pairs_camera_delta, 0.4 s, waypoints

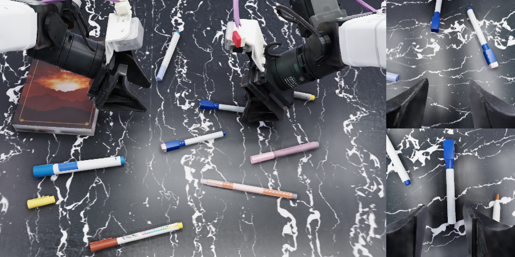R 93 -42 823, -75 28 60, 16 -81 57, 40. L -84 -61 792, 89 29 35, -5 82 -56, 48. Camera 701, 1 -54 -84

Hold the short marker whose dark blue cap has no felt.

R: position x=+3 y=+14 z=+23 rotation rx=+0.0 ry=+0.1 rz=-1.2 grip=+1 | L: position x=+0 y=+0 z=+0 grip=+1
